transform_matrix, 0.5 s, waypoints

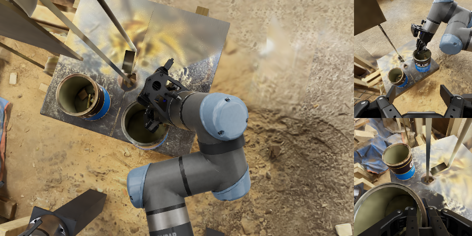R 544 38 811, -6 56 -83, 93 -27 -25, 16. L 324 154 1081, 54 -21 -82, -51 -85 -12, 87. Camera 554 -102 1620, -3 8 -100, 29 -95 -9
right matrix: 0.361 0.931 -0.063 0.544 0.786 -0.267 0.558 0.038 0.502 -0.251 -0.828 0.811; gripper: 0.016
left matrix: 0.670 -0.511 0.539 0.324 -0.483 -0.851 -0.207 0.154 0.564 -0.121 -0.817 1.081; gripper: 0.087

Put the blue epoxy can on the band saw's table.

right matrix: 0.180 0.980 -0.083 0.547 0.878 -0.122 0.463 0.001 0.444 -0.156 -0.882 0.770; gripper: 0.000
left matrix: 0.669 -0.512 0.539 0.324 -0.483 -0.851 -0.208 0.154 0.564 -0.121 -0.817 1.081
